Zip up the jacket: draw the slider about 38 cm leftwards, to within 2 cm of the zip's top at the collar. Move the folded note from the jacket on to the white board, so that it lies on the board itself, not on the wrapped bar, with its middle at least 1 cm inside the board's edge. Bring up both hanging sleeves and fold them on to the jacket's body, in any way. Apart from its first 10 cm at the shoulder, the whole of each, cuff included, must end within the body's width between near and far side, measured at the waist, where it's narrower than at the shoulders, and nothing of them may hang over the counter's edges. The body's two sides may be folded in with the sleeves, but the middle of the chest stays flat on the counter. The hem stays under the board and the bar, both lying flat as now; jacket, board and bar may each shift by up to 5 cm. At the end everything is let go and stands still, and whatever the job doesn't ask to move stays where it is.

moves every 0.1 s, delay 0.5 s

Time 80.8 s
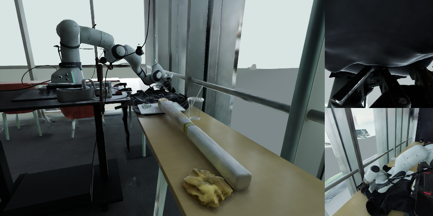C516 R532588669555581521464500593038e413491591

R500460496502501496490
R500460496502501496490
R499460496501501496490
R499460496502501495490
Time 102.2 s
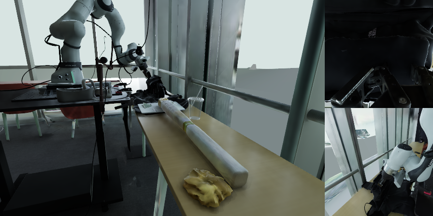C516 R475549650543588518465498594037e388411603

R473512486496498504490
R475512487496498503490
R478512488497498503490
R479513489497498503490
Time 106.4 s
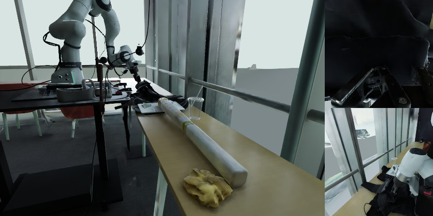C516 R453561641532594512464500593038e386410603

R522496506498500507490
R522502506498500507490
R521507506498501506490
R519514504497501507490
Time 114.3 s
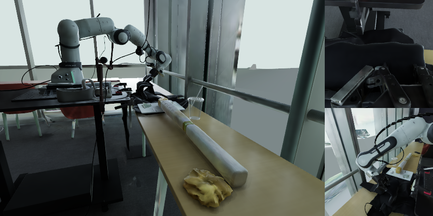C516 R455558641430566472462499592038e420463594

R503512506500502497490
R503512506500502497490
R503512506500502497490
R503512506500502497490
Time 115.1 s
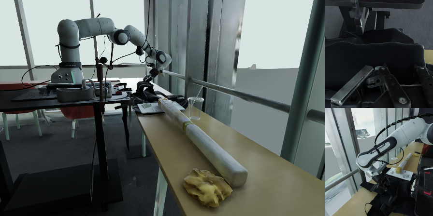C516 R455558641430566472462499592038e420464594

R502512506500502497490e499501501
R502512506500502497490e499501501
R502512506500502497490
R508509507502502493490e501481500
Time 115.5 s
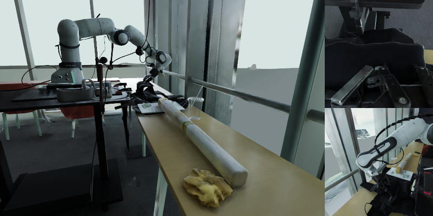C516 R455558641430566472462499592038e420464594

R513506508503502489490e502464498
R518504509505502485490
R521503509505502483490
R520505507504502483490
R515507505503501484490
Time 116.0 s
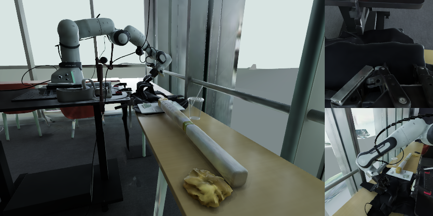C516 R455558641430566472462499592038e420463593

R510509503502501486490
R508510501502501487490
R504509499501501490490
R501508498500501492490
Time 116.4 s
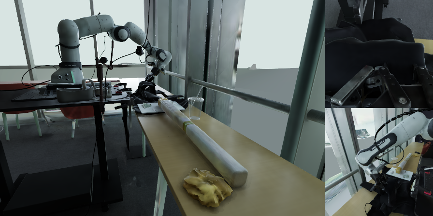C516 R463558644439576478463497593038e420456593

R496503495498501495490
R496502495498501495490
R496501495498501496490
R497501495498501496490
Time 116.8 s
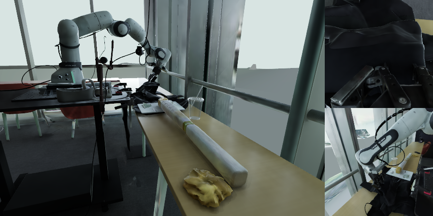C516 R470562648451585483463497593037e420450592

R498502495498501495490
R499503495498501495490
R499504495498501495490
R497502494497501496490
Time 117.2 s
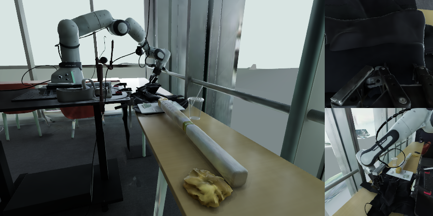C516 R471564648454587484463497593038e420448592

R495501494497501497490
R494499493497501498490
R494499493496501498490
R493499493496501498490
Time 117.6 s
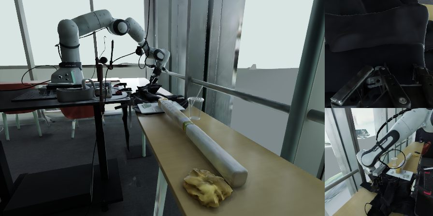C516 R473565649457589486463497593038e420448592

R493499493496501498490
R493499493496501498490
R493499492496501499490
R493499492497501500490
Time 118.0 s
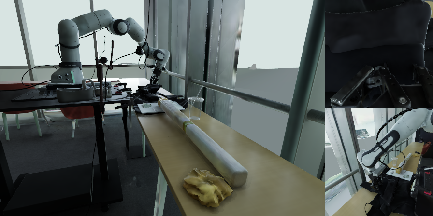C516 R473566649457589486463496593038e420447592

R495500492497502500490
R498501493
R500502495
R500502495
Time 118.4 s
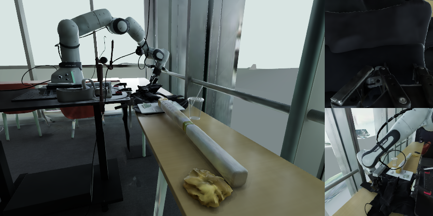C516 R473565649459590485463498593038e419446592

R500502495
R500502495
R500502496
R500502496
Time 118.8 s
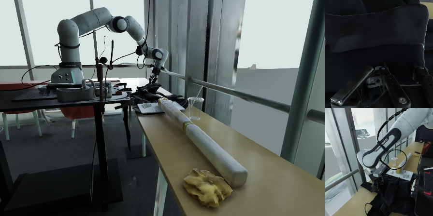C516 R471565649459590485463499593037e419443593

R500502496
R500502496
R500502496
R500502497
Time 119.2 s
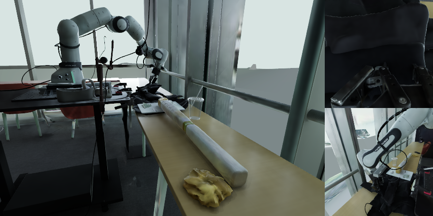C516 R471565648459590484464500593037e419443593

R500502497
R500502497
R500502497
R500502497
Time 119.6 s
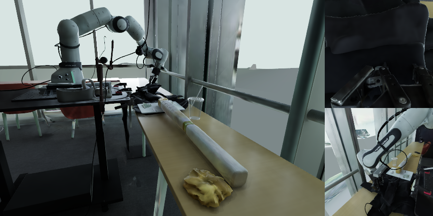C516 R471565648459590484465500594037e419443593

R500502497
R500502497
R500502497
R500502497
R500502497
R500502497
R500502497
R500502497
R500502497
R500502497
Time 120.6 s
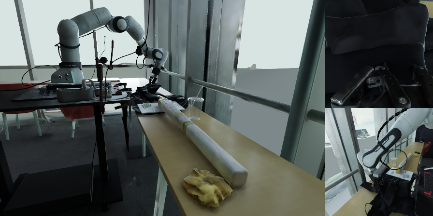C516 R471565648459590484465501594037e419443593

R500502497
R501504497
R501507498
R501508498
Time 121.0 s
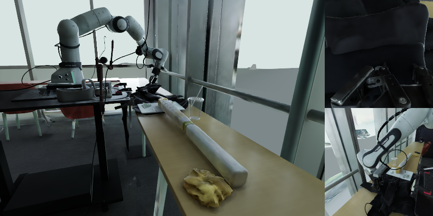C516 R472565648460590484465501594037e419443593

R502511499
R502514499
R502514499
R502514499
R502513499
R502512499
R501511499
R501511499
R501511499
R501510499
R501510499
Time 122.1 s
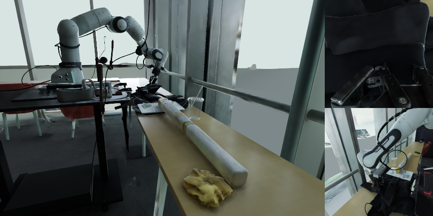C516 R472566648460590485465501594037e419444593

R501510499
R501510499
R501510499
R501510499
R501510499
R501510499
R501510499500498502529
R501510499500498502529
R501510499500498502529
R502508501501498502520
R504504505501499501511
R506500510503499500500
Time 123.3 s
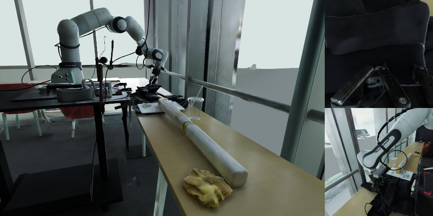C516 R472566648460590485465501594037e419444593

R506496512503499500500
R505495511503499500500
R502495509
R500497507
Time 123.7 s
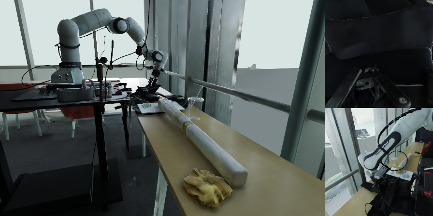C516 R471569645458589482465503594066e419446593

R497499505
R497500503
R497501501
hold
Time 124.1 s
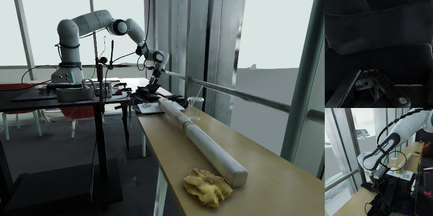C516 R473569647459589482464502593066e419448593

hold
hold
hold
R504486502
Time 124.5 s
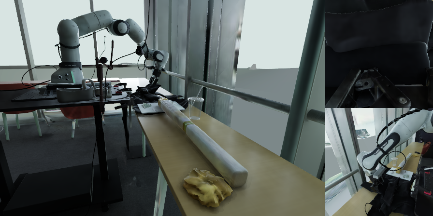C516 R472569648459589483463501593066e419449593

R509473504
R513460505
R515452505
R517450505
R518451505
R525462504503501493500
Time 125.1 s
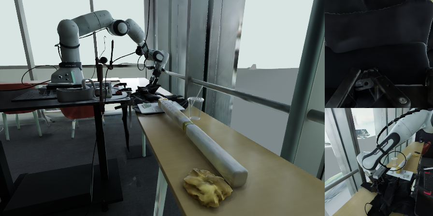C516 R473567648458589483464500593066e419448593

R531472504505501486500
R537482501507501481500
R539486497507501478500
R539488492506501476494
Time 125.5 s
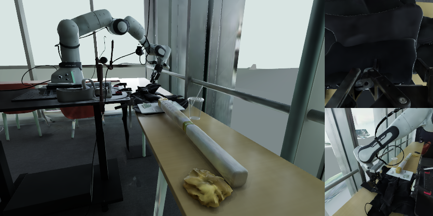C516 R478554651458589483464500593066e419446593

R538488490506501475494
R523490488503500482495
R519489488502501483500
R518490490502501484500
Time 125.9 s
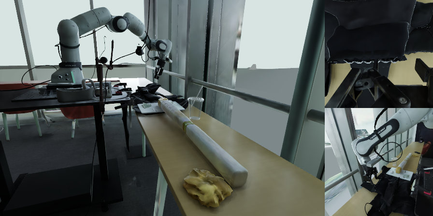C516 R491548655475597493466498594065e418440592

R520490491503502484500
R512491491501502488500
R509491491501502489500
R508491492500501490500
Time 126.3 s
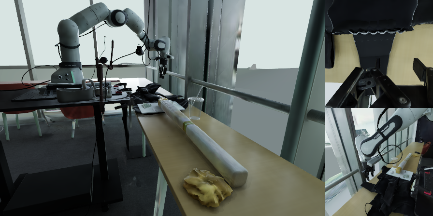C516 R501546656492600500465498594060e417433590

R508491493500501490500
R507492494500501491500
R506492494500502491500
R506492494500502491500
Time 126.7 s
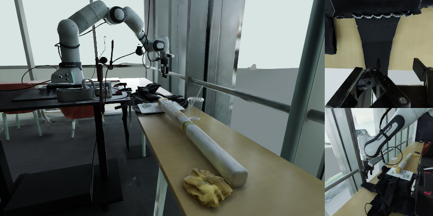C516 R507545655504600504466498594060e417430589

R506492494500501491500
R504492495500501493500
R500492494499501495500
R498493494499501496500
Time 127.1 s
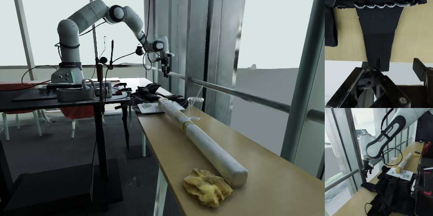C516 R511545655511599506466498594060e416429589

R497493494499501496500
R496493495499501497500
R496493494498501497500
R495494495
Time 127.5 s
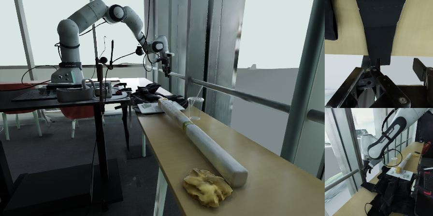C516 R513544655516598508466498594060e416428589

R495497496
R495500497
R498502498
R500503499
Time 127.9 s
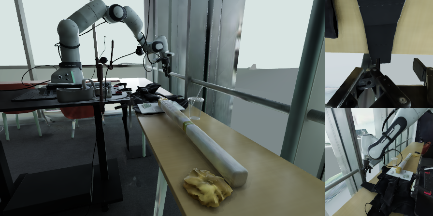C516 R514543655518598508467499594060e416427589

R501502500
R502501501
R502501502
R502500502
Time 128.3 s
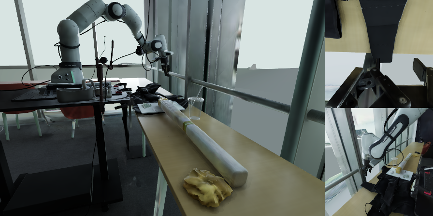C516 R512542654519598506467500594060e414425589

R502500502
R502500502
R502501502
R502501502
R502501502
R511512507502500497500
R519524511503499494500
R519526511503499494500
R523535512502499492500
R528538514503500491500
R525531513502500492500
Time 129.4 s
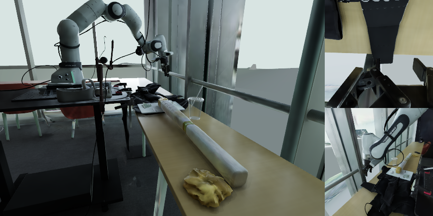C516 R512542654520598507467500594060e415426589

R526534515503500491500
R528536515503500490500
R524530513502500491500
R522535511502500491500
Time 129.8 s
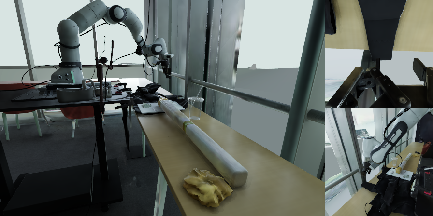C516 R517550657526596510466500594060e416432590

R520538511503500490500
R518541510504500489500
R516545508504500489500
R514547507504500489500
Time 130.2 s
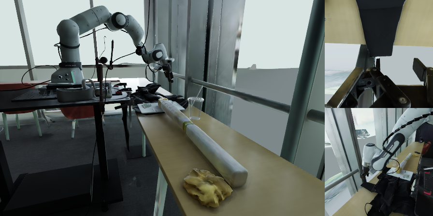C516 R523559660534593513465500594060e418442593

R513546506503500489500
R511533506502500491500
R509528506502500493500
R508524506502500494500
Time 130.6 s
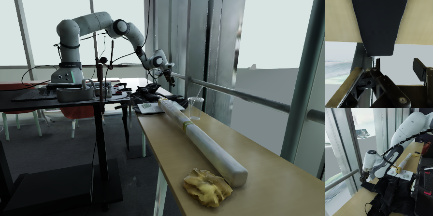C516 R527569662542589516465499594060e419454595

R508521504502500495500
R506521503502500495500
R505521502502500496500
R503519502501500497500
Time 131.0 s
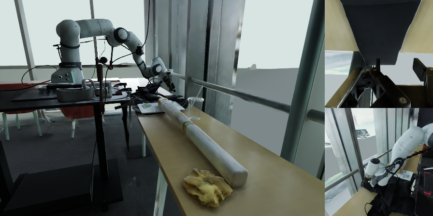C516 R529580663549585518465500594060e418467596

R503517502501500497500
R503512502
R503511501
R502511501
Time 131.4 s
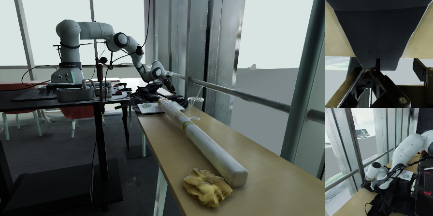C516 R530585663552583519465500594060e417475595

R502512500
R502513499501501499500
R502511498
R502509496
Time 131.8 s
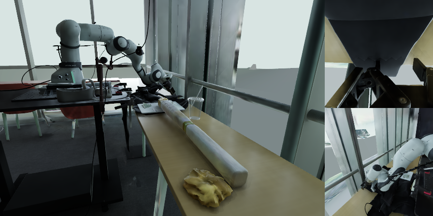C516 R530589664553582520465501594060e416481594

R502507495
R501507495
R501507495
R501507495
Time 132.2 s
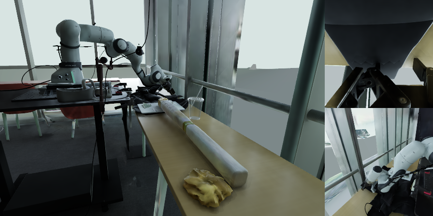C516 R530590665554581521464500593060e415484593

R500507495
R499507495
R498507495
R497507496
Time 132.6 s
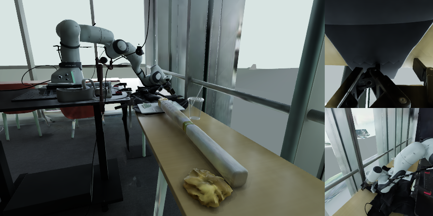C516 R530590665555581521464500593060e415486593

R497507496
R497507496
R497507496
R497507496499500501460
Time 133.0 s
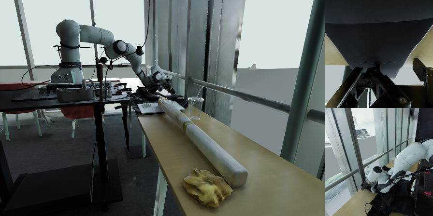C516 R531590665555581521465500594060e415487592

R497507496499500501460
R496508497499500501460
R494509498499500501460
R492507498499500501464
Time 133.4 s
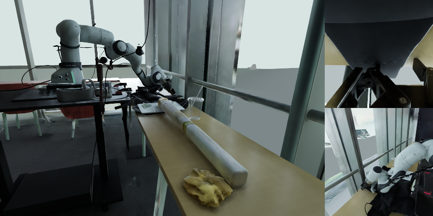C516 R531590665555581521465500594060e415487592

R492506497499500501474
R491506497499500502481
R491506497499499502481
R491506497499499502481
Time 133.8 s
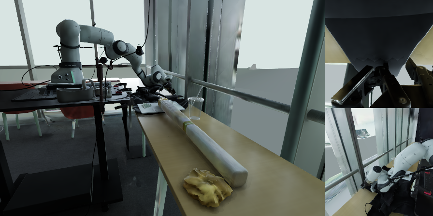C516 R532590664556581520466500594027e415487592

R491506497
R491506497
R491506497
R491506497
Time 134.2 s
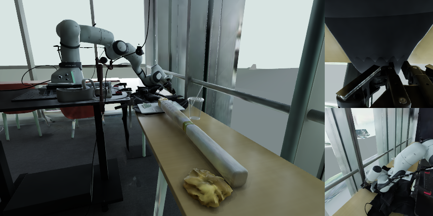C516 R532590664556580520466500594020e415486592

R491506497
R491506497
R491506497
R491506497
R491506497
R491506497
R491506497
R491506497
R491506497
R491506497
R491506497
R491506497
R491506497
R491498497
R492491497499499503490
R492483497498499504490
R493476497498499505490
R494468498498499505490
R495462499497499504490
R495456499497498505490
R494453499497498505490
R492450498497498505490
R490448498497498505490
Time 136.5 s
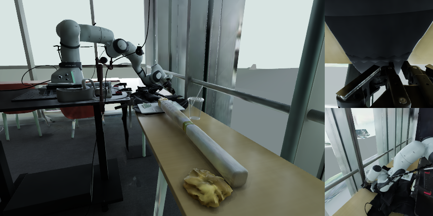C516 R531588663554582520467499594020e416482593

R488448497497497506490
R486448497497497506490
R485447497497497506490
R485446497497497505490
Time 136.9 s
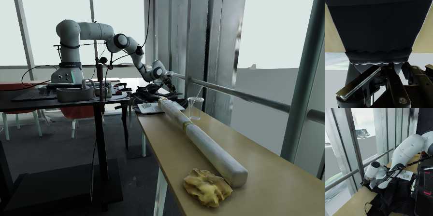C516 R532580664552584518468499595020e417473595

R484447497497497505490
R483447497498497505490
R482448497498496504490
R482449497499496503490
